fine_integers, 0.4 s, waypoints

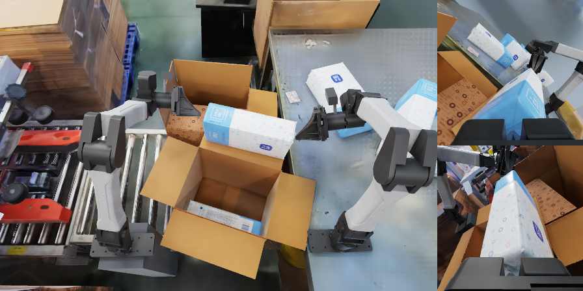R 315 -238 457, 8 93 -35, 82 -26 -51, 0. L 420 110 454, -1 -100 -9, -69 -6 72, 0. Camera -122 46 1212, 48 -1 -88, -2 -100 0
31549,-23808,45688,-17924,-8755,-7117,0,42020,10989,45384,15726,-6321,5645,0

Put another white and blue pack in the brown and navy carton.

32450,-24570,46116,-18755,-12157,-8299,0,42881,10552,45891,17347,-8967,7542,0
